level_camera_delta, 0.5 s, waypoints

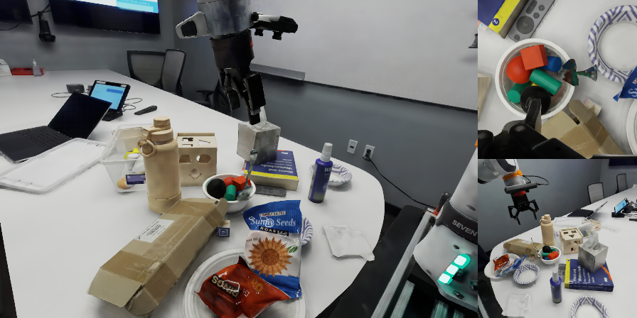R 22 142 513, 24 95 22, 45 9 -89, 87. Camera 444, 2 43 90, 100 -6 0

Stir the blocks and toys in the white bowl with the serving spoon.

R502499500499500499501
